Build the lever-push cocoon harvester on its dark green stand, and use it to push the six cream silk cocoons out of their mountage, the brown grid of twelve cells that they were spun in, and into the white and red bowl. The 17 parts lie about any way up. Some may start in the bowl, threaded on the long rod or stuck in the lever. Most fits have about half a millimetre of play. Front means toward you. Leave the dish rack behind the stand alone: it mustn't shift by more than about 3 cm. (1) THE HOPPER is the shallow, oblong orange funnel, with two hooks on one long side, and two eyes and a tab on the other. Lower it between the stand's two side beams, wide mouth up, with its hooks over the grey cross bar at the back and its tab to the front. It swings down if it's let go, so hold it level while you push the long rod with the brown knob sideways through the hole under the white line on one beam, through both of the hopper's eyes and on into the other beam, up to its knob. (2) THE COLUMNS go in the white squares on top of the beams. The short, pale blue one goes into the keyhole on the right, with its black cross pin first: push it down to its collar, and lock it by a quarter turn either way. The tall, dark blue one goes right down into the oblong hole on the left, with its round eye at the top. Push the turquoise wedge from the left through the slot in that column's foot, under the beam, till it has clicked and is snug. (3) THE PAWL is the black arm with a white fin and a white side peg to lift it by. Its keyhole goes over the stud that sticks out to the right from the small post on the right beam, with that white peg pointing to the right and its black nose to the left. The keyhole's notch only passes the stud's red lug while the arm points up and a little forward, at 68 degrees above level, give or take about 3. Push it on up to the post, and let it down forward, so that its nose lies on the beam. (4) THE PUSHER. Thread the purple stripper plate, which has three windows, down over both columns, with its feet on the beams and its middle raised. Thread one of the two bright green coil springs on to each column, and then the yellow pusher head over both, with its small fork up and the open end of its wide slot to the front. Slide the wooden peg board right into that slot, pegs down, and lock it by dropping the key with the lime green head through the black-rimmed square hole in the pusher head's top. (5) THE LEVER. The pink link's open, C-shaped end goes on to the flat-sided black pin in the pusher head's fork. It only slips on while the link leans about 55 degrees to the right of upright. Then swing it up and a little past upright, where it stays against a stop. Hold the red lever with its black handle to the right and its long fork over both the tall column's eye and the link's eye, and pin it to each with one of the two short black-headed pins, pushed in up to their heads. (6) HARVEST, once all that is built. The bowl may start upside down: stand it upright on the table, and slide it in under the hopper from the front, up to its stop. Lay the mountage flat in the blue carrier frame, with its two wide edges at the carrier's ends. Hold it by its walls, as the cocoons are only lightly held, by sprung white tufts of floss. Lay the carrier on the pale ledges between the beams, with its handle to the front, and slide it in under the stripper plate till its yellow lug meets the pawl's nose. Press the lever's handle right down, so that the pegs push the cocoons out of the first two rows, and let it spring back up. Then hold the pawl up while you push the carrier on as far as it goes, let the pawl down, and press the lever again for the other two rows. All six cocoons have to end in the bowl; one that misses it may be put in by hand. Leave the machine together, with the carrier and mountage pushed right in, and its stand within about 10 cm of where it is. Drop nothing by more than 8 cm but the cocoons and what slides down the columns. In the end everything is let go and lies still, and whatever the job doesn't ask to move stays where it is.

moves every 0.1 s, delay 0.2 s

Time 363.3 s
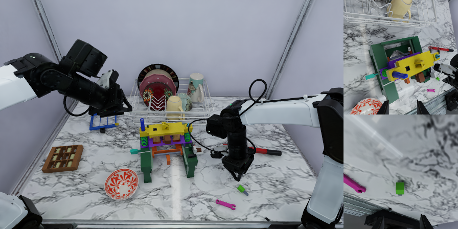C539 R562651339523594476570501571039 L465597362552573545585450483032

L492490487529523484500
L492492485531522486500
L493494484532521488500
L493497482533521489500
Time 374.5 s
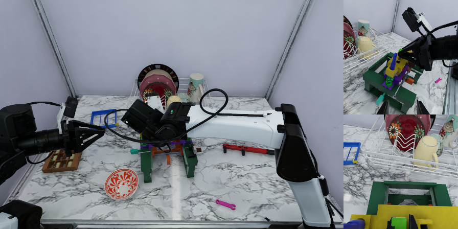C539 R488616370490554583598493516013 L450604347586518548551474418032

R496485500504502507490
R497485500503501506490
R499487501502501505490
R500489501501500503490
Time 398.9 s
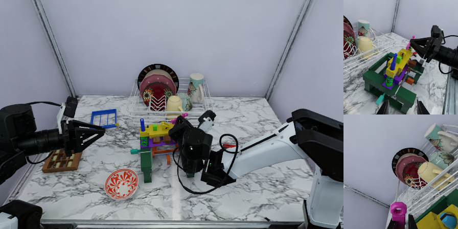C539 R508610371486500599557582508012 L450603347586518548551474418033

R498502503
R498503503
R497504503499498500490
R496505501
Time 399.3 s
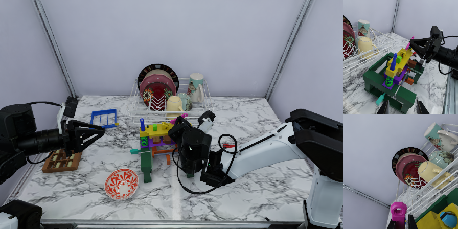C539 R508611371486500599556582508012 L450603347586518548551474418033

R495505500
R495505500
R495505500
R494506499
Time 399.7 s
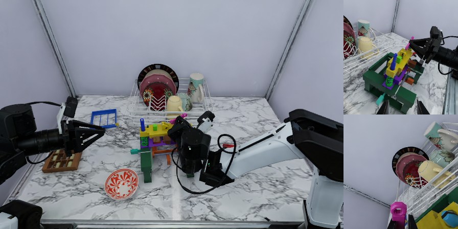C539 R508611371486500599555583508012 L450603347586518548551474418033

R494505499
R494505499
R494504499
R496503499
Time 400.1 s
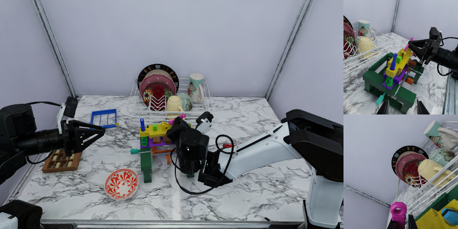C539 R507612371486500599556583508012 L450603347586518548551474418033

R496502499
R497502499
R498502499
R498502499
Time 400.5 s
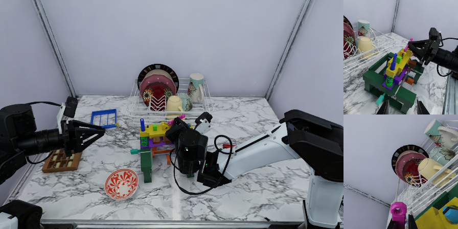C539 R506612371485500599556583508012 L450603347586518548551474418033

R498502499
R498502499
R498502499
R499502500
R499502500
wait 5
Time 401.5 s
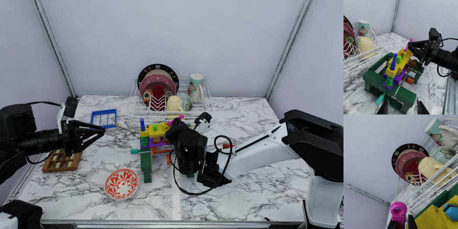C539 R505613371485501599556582508012 L450603347586518548551474418033

hold
R501500500
R502500500500500499490
R501500499
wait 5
R500501499
hold
R499501499
R499502499
R498502499
R497503499
R497503500
R497503500
R496503500
R496503500
R495502500
R495501500
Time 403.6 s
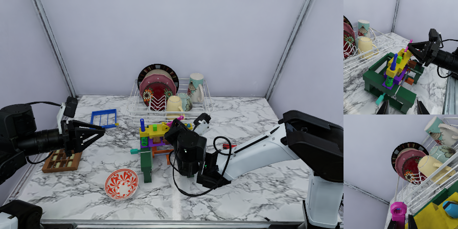C539 R505614371484501599557582508012 L450603347586518548551474418033

R495501500
R495501500
R495502500
R495502500
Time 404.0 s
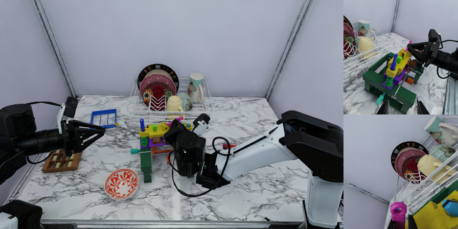C539 R504614371484501599557582508012 L450603347586518548551474418033

R494503500
R494503499
R494503499
R496502500
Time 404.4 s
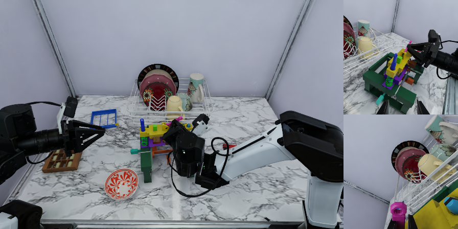C539 R503615370484501599557582509012 L450603347586518548551474418033

R496502501
R496502500
R496501500
R497501500
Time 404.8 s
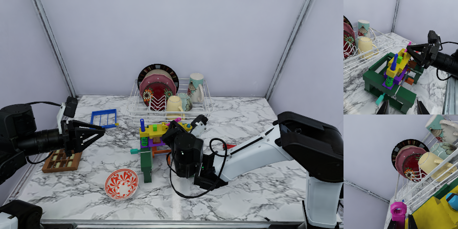C539 R503615370483501599557582509012 L450603347586518548551474418033

hold
hold
hold
hold
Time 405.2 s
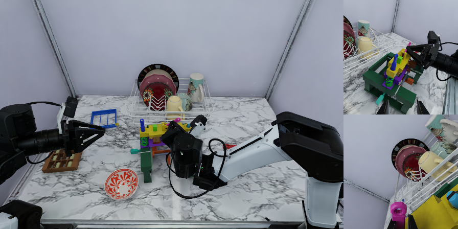C539 R502615370483501599557582509012 L450603347586518548551474418033

hold
hold
hold
hold
